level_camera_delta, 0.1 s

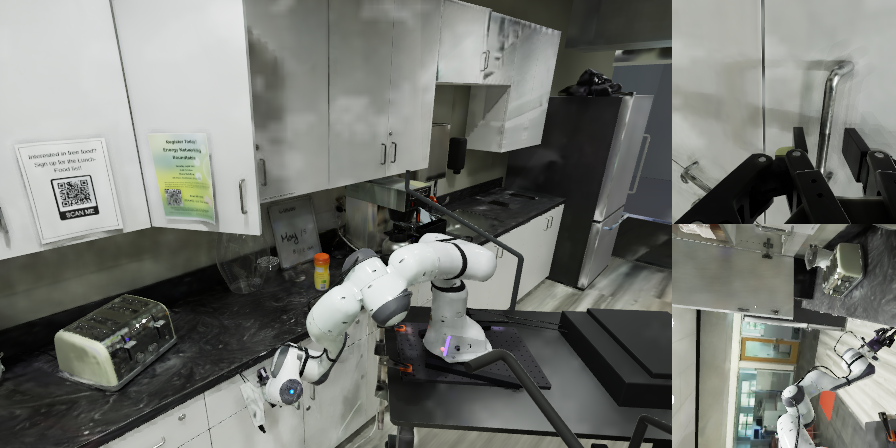R -269 1005 1066, -42 60 69, -41 -80 44, 33. Camera 883, 0 33 94, 100 0 0

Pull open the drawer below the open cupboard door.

R496505500499499500497
